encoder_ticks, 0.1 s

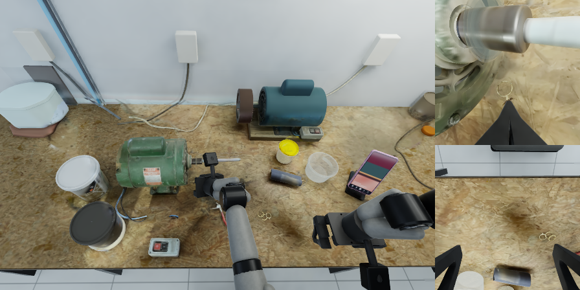R joints -4 73 -6 -143 -23 -51 -92, 305 -168 180, 1 4 -100, -2 100 4, 89. L joints 14 -32 1 -96 -42 48 18, 532 182 36, 55 50 -66, 34 -87 -37, 0. Camera 180 128 721, 60 -2 -80, 0 -100 2
2002,2874,1978,427,1791,1470,1006,89,2212,1688,2057,957,1571,2599,2253,0

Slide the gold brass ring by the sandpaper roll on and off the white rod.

2002,2874,1978,427,1791,1470,1006,89,2206,1688,2062,960,1570,2600,2247,0
